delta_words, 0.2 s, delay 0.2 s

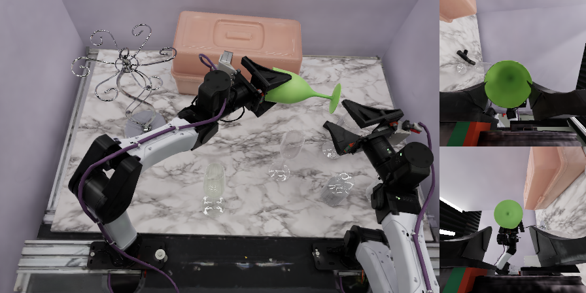R 316 637 446, -35 -4 94, -5 100 2, 90. L 170 625 519, 80 2 59, 5 -100 -3, 81. Camera 936, 3 87 49, 100 -3 0

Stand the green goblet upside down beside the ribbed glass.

R left 3 up 8 away 17 tipaway 1 cw 3 open 1 L down 1 tipaway 0 close 41
